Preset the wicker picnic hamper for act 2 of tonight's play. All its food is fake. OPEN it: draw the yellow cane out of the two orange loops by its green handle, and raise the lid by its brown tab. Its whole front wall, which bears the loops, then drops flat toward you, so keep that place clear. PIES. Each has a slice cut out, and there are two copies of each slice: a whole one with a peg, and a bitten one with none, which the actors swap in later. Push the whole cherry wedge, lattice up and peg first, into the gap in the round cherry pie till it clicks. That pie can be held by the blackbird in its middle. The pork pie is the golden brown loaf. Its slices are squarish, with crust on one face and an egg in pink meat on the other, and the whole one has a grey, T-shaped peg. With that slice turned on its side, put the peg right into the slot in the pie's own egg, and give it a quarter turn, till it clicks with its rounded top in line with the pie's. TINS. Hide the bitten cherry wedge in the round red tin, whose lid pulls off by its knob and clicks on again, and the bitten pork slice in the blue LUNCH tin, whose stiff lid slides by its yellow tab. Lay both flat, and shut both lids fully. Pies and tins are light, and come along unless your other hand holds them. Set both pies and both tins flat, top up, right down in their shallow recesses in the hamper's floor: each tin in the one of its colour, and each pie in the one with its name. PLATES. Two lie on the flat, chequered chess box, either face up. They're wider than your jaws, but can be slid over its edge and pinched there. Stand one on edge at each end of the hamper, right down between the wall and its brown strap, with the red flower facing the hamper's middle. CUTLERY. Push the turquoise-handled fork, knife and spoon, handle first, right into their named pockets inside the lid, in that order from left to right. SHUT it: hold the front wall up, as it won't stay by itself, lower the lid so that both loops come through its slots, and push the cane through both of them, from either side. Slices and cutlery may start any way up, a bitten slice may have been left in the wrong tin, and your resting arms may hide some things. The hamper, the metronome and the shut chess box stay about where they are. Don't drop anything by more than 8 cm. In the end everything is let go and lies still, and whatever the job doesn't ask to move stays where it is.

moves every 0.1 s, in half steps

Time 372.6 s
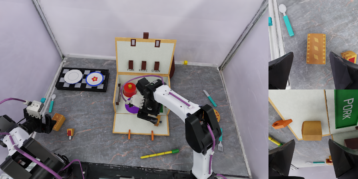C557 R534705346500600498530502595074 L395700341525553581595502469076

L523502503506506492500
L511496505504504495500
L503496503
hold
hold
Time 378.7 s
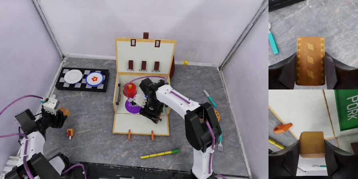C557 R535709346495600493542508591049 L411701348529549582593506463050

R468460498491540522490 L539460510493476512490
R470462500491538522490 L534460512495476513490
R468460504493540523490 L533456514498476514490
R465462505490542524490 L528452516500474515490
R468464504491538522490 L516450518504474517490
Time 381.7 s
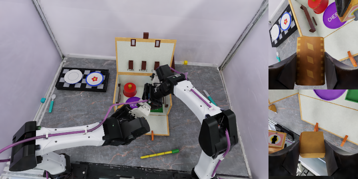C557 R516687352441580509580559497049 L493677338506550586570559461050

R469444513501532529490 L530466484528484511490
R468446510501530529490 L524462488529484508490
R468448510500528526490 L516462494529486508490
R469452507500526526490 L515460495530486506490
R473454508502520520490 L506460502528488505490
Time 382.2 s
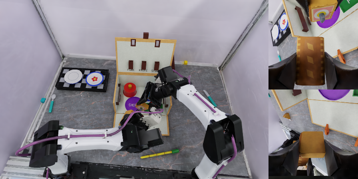C557 R514684352437576517573565480049 L501679332503549587567563462050

R474458500505514519490 L500458504528488505490
R473460497506508518490 L500456506529490503490
R473464491506506516490 L504456506529490503490
R472464489507504514490 L507458505529492503490
R473466491508502512490 L501456509529492503490
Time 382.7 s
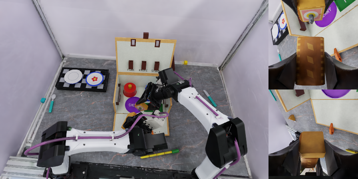C557 R513682352436574519570567474049 L504680330501549587567565463050

R474468489508500512490 L500456511529492503490
R475470487511500511490 L501456509531492504490
R476472486509500510490 L503456508531492504490
R477470488509500510490 L501456509529494503490
R479468498511500509490 L495454513529494503490
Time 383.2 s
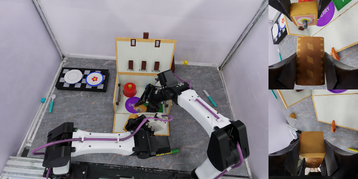C557 R511682349435573519569568474049 L505681329500549587566566464050

R484472502511500509490 L490450518530494501490
R484474502510500508490 L492450518530494501490
R484474502510500508490 L492450518530494501490
R484474502510500508490 L492450518530494501490
R487476501510500508490 L495452517528494501490
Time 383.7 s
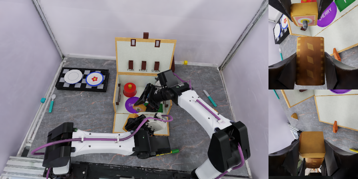C557 R510680349434572521567570475049 L505679329499546589566567466050

R489482500507500505490 L496460516523496501490
R493492501 L495468513521496502490
R497500501 L493478512516496504490
R499502502 L494484508512498503490
L497490507508498501490
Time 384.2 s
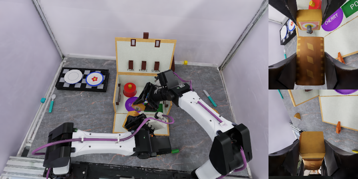C557 R509678349432570523566572477049 L505676330497539592566570472050

L498494504
hold
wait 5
R497502497
R495500491
R493500486497500501490
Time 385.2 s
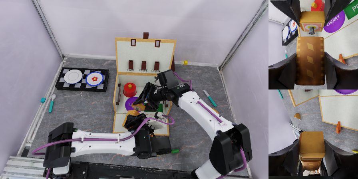C557 R509678349432570523566572477049 L505675331497537593566571475050

R492500484
R494500484
R498500488
R500500489
R501500492
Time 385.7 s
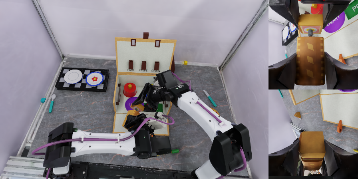C557 R508678348432570522566572476049 L505675331497537593566571475050

R501500492
R501500492
R501500492
R500496494
R499492497
R499492502
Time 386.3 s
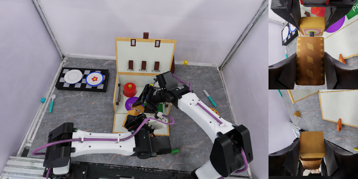C557 R508678346432570522566571476049 L505675331497537593566571475050

R499496502
hold
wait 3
R501502498
R500502496
R497502492
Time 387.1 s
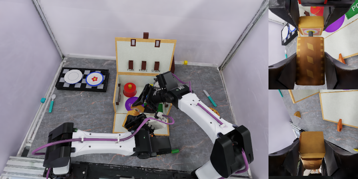C557 R508678347432570522566572476049 L505675331497537593566570474050

R498500490
R498498490
R499498493
hold
hold
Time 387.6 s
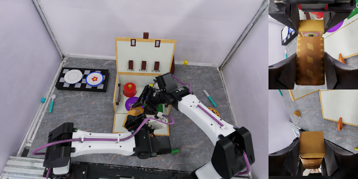C557 R507678345432570522566572476049 L505675331497537593566570474050

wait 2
R501500498
R500500496
R498500490
R495500485
R494500484
R494500484
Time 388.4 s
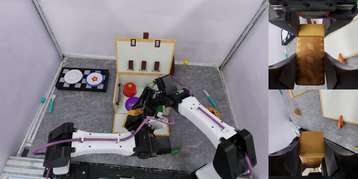C557 R507678343432570523566572476049 L505675331497538593566570474050

R495500491
R497500492
R497500492
R495500491
R497500492
R497500492
R497500492
R497500492
R497500492
R497500492
R498500495
R498500495
R498500495
R498500495
R498500495
R498500495
R498500495
R498500495
R498500495
R498500495
R496496500504500512490 L502500501496500488490
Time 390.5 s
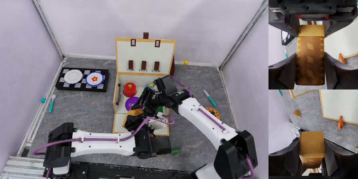C557 R507678343433570524566572476049 L504675331497538593566570474050

R496490505509500525490 L504502502492500477490
R492482508517498537490 L507500503487500462490
R488468512523496549490 L512494503485500448490
R488458514526494552490 L510484506481500440490
R488454519528496553490 L510482508482500438490
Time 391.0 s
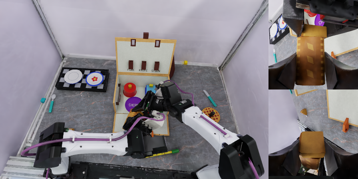C557 R506680341422556528552583479049 L504677329504545589576556468050

R490456518528496548490 L509484510482498438490
R493460517527498546490 L509486510483498441490
R498462516525498543490 L509486510484498444490
R500460515524498540490 L509486510484498444490
R500460515525498539490 L506486511484498444490
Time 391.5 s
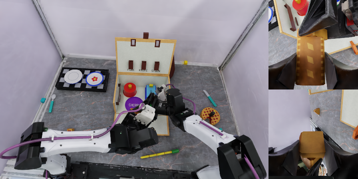C557 R505679341412535532532594486049 L503676330517551585588531464050

R500462515526498537490 L504486510484496444490
R501468513522498535490 L506488511484498446490
R504478512519498534490 L506492511485496448490
R504484510516498530490 L506494511490498461490
R507484509516498528490 L509492510494498472490
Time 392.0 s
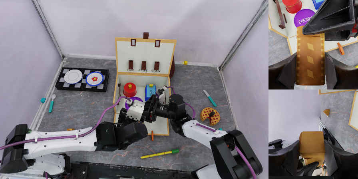C557 R505679341407518533516598492049 L503676329528553580593507463050

R506484511516500528490 L508488512498498480490
R506484511515500528490 L508486512499496482490
R506484511515500526490 L508486512501496483490
R507482509517500527490 L509484510501498483490
R509480510516502520490 L510484508500498485490
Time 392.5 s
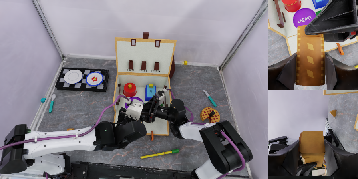C557 R504679342406506534504600495049 L503677330529553580593504464050

R510480508514502514490 L510482508502498486490
R510480506511502509490 L510482506503498488490
R508486506510500508490 L508488506503498493490
R507492505507500505490 L507492503
R506494502505500504490 L507494503
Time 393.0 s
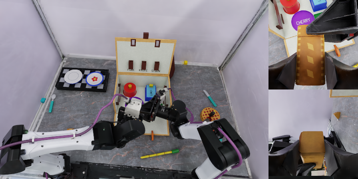C557 R505677342406500534500600499049 L503675331531552580593500464050

R504496502 L504496502
hold
hold
hold
hold
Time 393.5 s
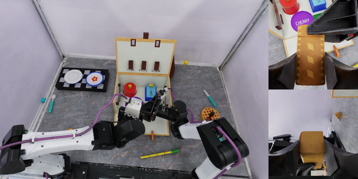C557 R506676343406499534499600500049 L504675331531551580593499464050

hold
R501502503500500500522
R499502502500500500522
R503502503500500500521
R508504518501506498500 L495506496498502506490
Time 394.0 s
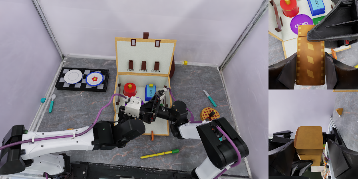C557 R505676340404498529498600500070 L505673332531548582594496466050

R516504530499510497500 L493512495496504509490
R522504541499512497500 L494512493496504509490
R528502553501514498500 L494512493496504509490
R533502561501516498500 L494512493496504509490
R529496562503516499500 L496508494497504507490
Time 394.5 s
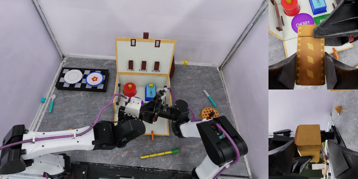C557 R507678341404499527498600498070 L504674332530549581594498466050

R525492560503516499500 L498504495497504503490
R523490555503516499500 L502502496
R521492554503516499500 L502502496
R521496554501516498500
R521496554501516498500
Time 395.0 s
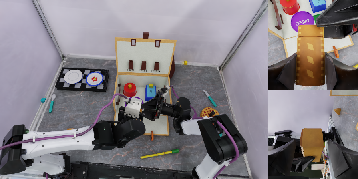C557 R510677344404498527498600499070 L504675331531551580594499465050

R521496554501516498500
R520496552501516498500
R515496547501516498500
R512498544501516498500
R510498543501516498500
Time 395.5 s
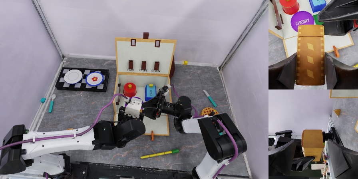C557 R512677345404498527498600500070 L504675331531551580593499464050

R512496544501516498500
R512496544501516498500
R510496539501516498500
R506500526501512498500
R502504516499508497500
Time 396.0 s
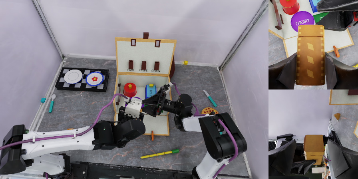C557 R513676350405499532498600499070 L504675331531551580593499464050

R501502509
R500500504
hold
hold
R501496498
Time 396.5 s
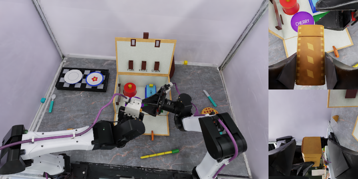C557 R513677351406500533499600499070 L504674331531551580593499464050

R501496498
R501496498
R499496497
R499496497
R499496497
R499496497
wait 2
R504504512504506491500
R505510526506514481500
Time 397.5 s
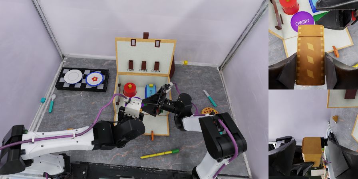C557 R513677352406501534501600499070 L504675331531551580593499464050

R514514534507520466500
R521518537509524456500
R531518530512524451500 L515504511501512498490
R537524522511522446500 L529510519502526496490
R545530506508518445500 L545516527502540494490
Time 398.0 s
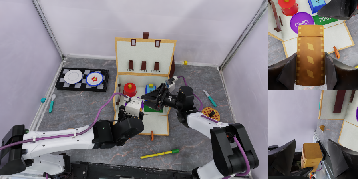C557 R516676358413517546524597509070 L504677333534551579592499461050

R549528497507516442500 L561512530503552493490
R557526483505510441500 L570508529506558492490
R560524475506508440500 L575510529506560492490
R565524462503502441500 L573520528505562493490
R570526451501500440500 L569530526503562497490
